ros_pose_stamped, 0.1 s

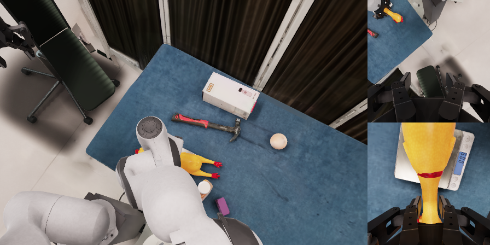R 314 189 48, 0 0 -100, -95 -32 0, 30. L 253 522 510, 0 0 -100, -79 61 0, 58. Camera 161 -19 1092, 28 18 -94, 55 -84 0
right_pose: {position: {x: 0.3143, y: 0.1889, z: 0.0483}, orientation: {x: 0.812, y: -0.584, z: 0.002, w: 0.002}}
right_gripper: {position: 0.0302}
left_pose: {position: {x: 0.2532, y: 0.5222, z: 0.5102}, orientation: {x: 0.443, y: -0.896, z: 0.001, w: 0.001}}
left_gripper: {position: 0.0580}

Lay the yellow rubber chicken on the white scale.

right_pose: {position: {x: 0.3144, y: 0.1891, z: 0.0582}, orientation: {x: 0.812, y: -0.584, z: 0.002, w: 0.002}}
right_gripper: {position: 0.0422}
left_pose: {position: {x: 0.2533, y: 0.5220, z: 0.5100}, orientation: {x: 0.443, y: -0.896, z: 0.001, w: 0.000}}
left_gripper: {position: 0.0578}
